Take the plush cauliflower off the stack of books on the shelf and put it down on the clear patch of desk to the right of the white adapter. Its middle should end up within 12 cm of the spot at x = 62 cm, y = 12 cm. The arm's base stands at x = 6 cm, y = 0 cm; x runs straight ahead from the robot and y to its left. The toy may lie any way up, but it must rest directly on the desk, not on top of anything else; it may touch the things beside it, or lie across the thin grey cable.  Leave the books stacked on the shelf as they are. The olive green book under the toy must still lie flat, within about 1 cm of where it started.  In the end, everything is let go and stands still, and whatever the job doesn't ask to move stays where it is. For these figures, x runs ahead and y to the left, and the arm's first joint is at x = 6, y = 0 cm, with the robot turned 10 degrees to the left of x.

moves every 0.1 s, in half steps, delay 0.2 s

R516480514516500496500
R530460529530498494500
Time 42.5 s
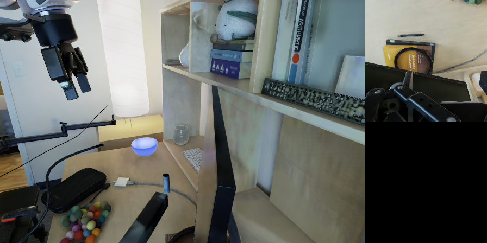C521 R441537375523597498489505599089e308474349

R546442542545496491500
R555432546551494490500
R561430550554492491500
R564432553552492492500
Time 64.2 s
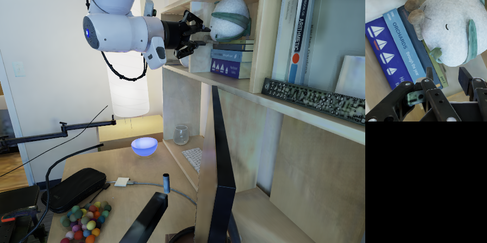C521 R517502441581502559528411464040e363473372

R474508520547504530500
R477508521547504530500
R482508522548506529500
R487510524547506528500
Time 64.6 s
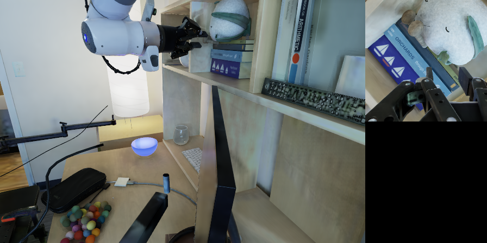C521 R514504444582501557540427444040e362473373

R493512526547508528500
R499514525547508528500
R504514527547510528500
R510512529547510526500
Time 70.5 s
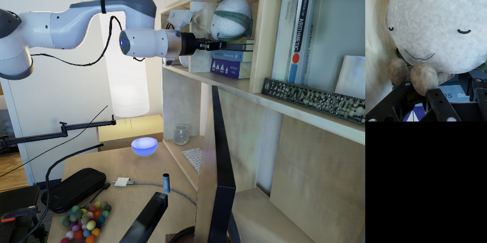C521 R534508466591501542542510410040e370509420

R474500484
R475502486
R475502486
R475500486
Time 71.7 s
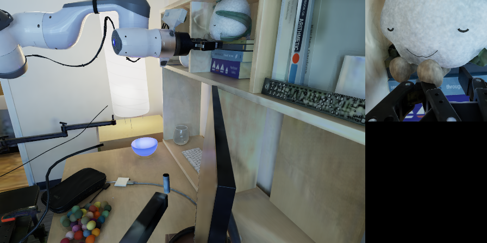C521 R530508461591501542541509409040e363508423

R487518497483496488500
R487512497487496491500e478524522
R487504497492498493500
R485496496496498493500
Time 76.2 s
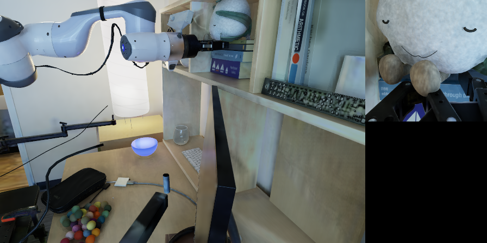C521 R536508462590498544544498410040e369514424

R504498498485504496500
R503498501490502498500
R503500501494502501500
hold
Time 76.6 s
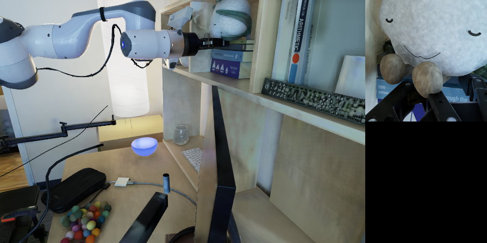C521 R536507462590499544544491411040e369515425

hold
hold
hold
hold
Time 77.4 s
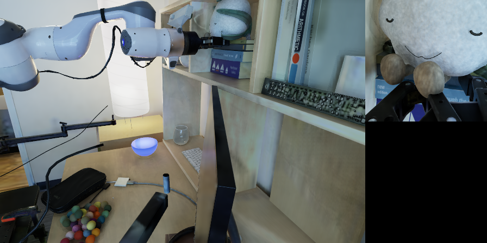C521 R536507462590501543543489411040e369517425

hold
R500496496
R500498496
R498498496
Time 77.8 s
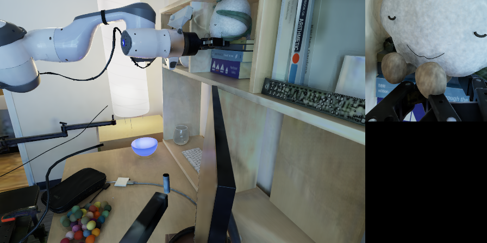C521 R536508462590501543543489410040e369518426

R495498498
R488498499
R484498499
R479500499
R475500499
R472502498
R470504499
R470504497
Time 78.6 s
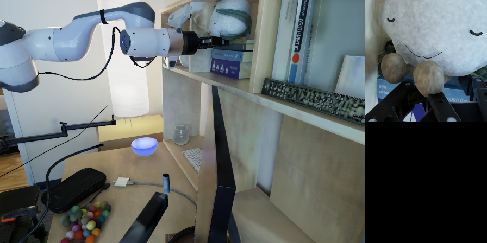C521 R535507463590500543543488410040e368517426

R470504497
R470504497
R469504496
R469504496
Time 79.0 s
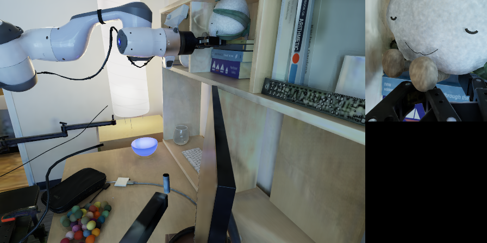C521 R533507463590501543542488410040e366517427

R469502496
R469502496e464492509
R475502495e470492506
R479502495
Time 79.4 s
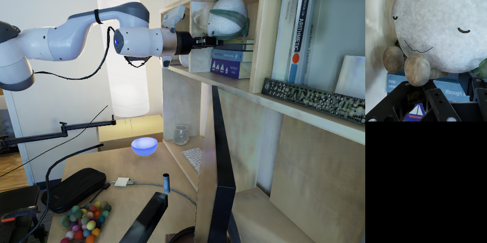C521 R531507463591501542542488410040e363517428

R485510496508498503500
R487514497516498505500
R487520497519498506500
R488526499520496508500
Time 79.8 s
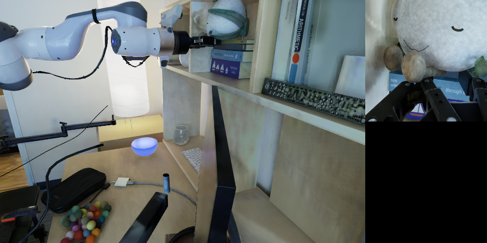C521 R529507463591501542542489410040e361516429

R489524501515496508500
R490522503510496506500
R488516504507496505500
R488514504506496504500
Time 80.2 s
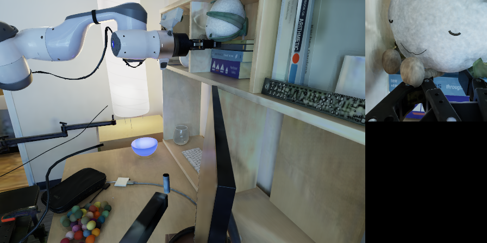C521 R529508462591500541541496409040e361517429

R488514504506496504500
R488514504505496502500
R490512503504496503500
R492506502
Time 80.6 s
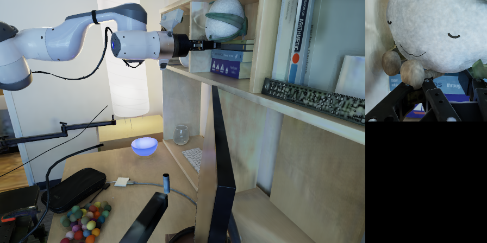C521 R529509462591500541541498409040e361517429

R496502500
R497496499
R500492500
R500492500
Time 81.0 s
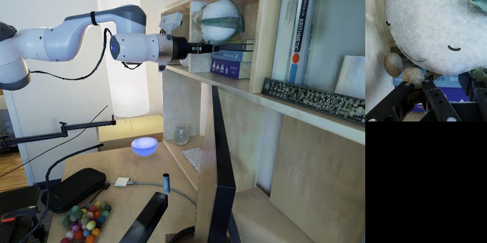C521 R528511463591501542542500409040e360516429

R500494500
hold
hold
hold
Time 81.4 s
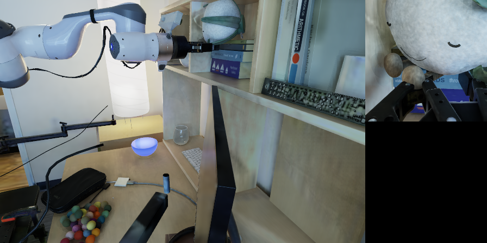C521 R528510462590500543543500410040e359515428

hold
R509502504
R515500508
R523500511
R530498512
R534498510
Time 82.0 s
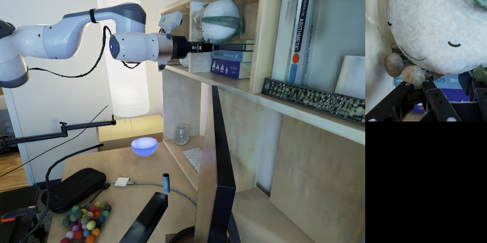C521 R528510463590501543543500410040e360515428

R536498509
R530498507
R530500507
R530502507
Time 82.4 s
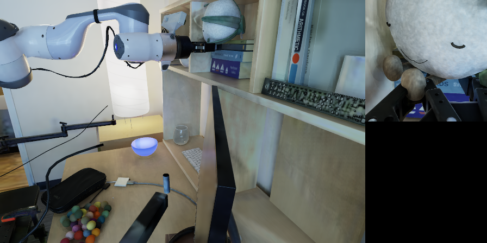C521 R530510465589500545545500411040e363515427

R528504506e532534502
R524508504e527532504
R521510501
R518514500496506502500
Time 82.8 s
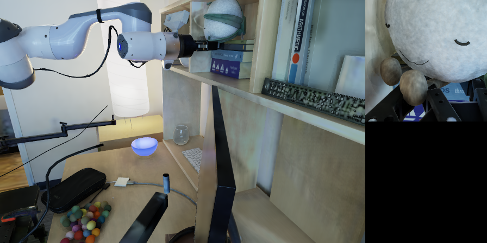C521 R532509466589499545545500411040e365516426

R516516501496506502500
R515516499496506502500
R513514500
R509512500
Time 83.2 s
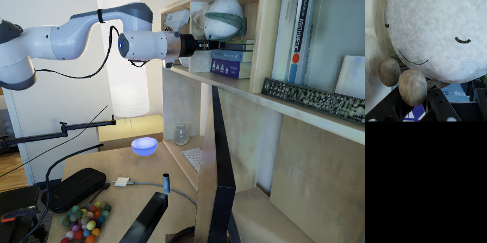C521 R533508466590499545545499410040e366516426

R506504499
hold
hold
hold
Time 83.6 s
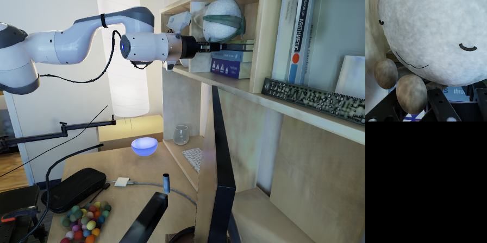C521 R535510466590500543543498410040e368519427

hold
hold
R497500499502496499500
R497500499503492496500
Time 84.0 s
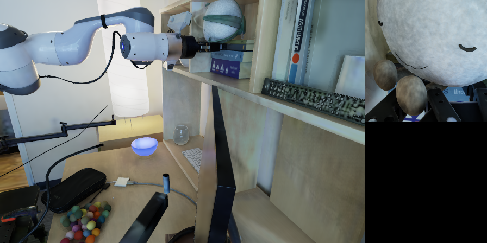C521 R535510466591500542542499409040e368520427

R496498500504488494500
R495498498504486491500
R491500496504486489500
R488498495504486489500
R487498496502486490500
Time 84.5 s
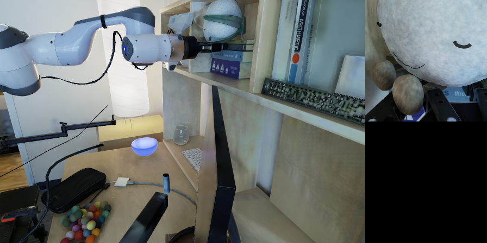C521 R535510466588498547547501412040e368520427

R485498496502488490500
R483498497503488487500
R483498497503488487500e488424468
R483496497505488488500
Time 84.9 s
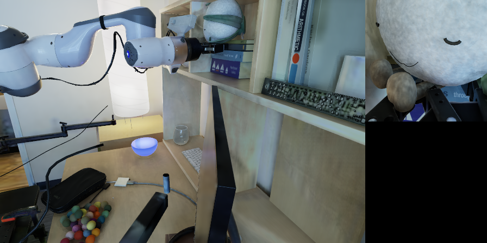C521 R536510466585494552553501415040e368520427

R483494497509486491500
R483494497511484490500
R481494498511484490500e505400430
R481492498513486489500
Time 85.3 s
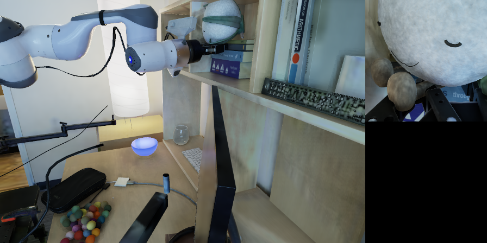C521 R535510466582490557557498418040e369513424

R481492498513486489500
R482492500511488490500
R482492500510488488500
R482490500510488488500e508454453
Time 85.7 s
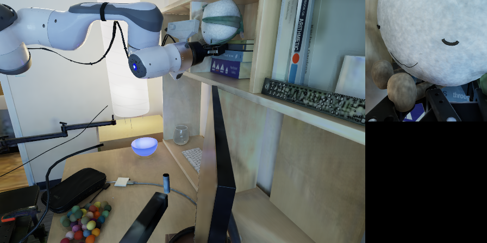C521 R535509465577485562563499422040e371504417

R482490500512488487500e511452450
R482490500512488487500
R483488502510490488500
R481488503510490488500
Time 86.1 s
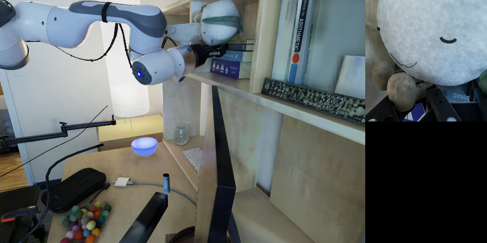C521 R534509465573480566567500426040e373501413

R481486503510490488500e513462451
R481484503510488488500e515460445
R480482501510488488500
R479482502508488489500
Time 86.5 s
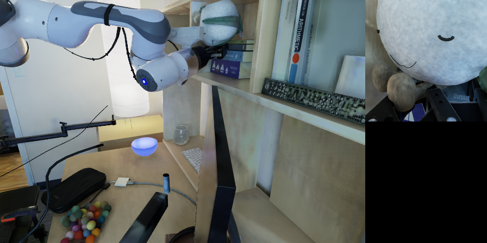C521 R534509465568474569571500430040e375500410

R479480502508490489500
R479482504507492492500e505472462
R479486504505496493500e502470463
R481484503504498494500
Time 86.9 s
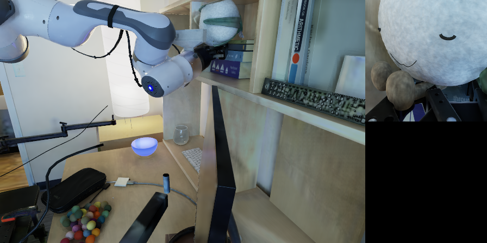C521 R534508465563470572575501434040e379498405

R481480503502500495500
R479482504
R481488503
R487496497
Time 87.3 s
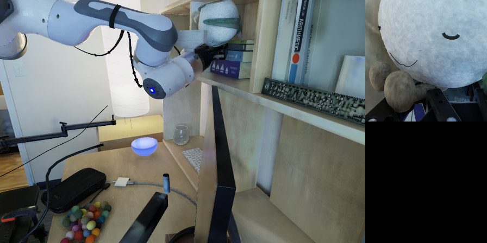C521 R533507465561468572576501435040e380496402

R493502495
R499506494
R500506496
R501504497
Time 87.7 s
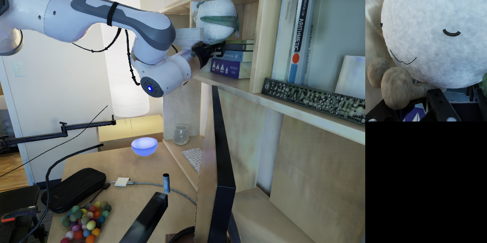C521 R531506465561467572576500435040e379494401

hold
hold
hold
hold
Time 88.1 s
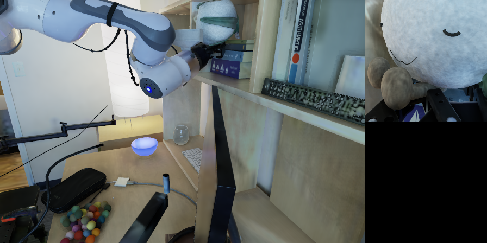C521 R531507465562467572576500435040e378494401

R497498499498500496500
R491498496495500494500
R481498489495500494500
R471500483497498495500e489468465
R461498475498496496500e482458455
R449496470501494497500
R439492459502492499500
